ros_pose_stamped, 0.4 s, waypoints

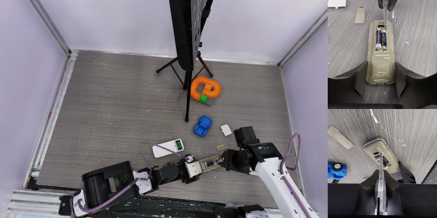R 199 -221 78, 1 5 -100, -99 16 0, 10. L 182 -137 18, 33 -90 -28, -94 -34 0, 49. Camera 61 6 892, 40 2 -92, 7 -100 1
right_pose: {position: {x: 0.1992, y: -0.2210, z: 0.0776}, orientation: {x: -0.649, y: 0.760, z: 0.016, w: 0.019}}
right_gripper: {position: 0.0100}
left_pose: {position: {x: 0.1820, y: -0.1374, z: 0.0178}, orientation: {x: 0.655, y: -0.457, z: 0.492, w: 0.345}}
left_gripper: {position: 0.0490}

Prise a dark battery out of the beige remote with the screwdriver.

right_pose: {position: {x: 0.2031, y: -0.2286, z: 0.0724}, orientation: {x: -0.646, y: 0.756, z: 0.092, w: 0.052}}
right_gripper: {position: 0.0000}
left_pose: {position: {x: 0.1825, y: -0.1363, z: 0.0140}, orientation: {x: 0.663, y: -0.456, z: 0.486, w: 0.341}}
left_gripper: {position: 0.0077}
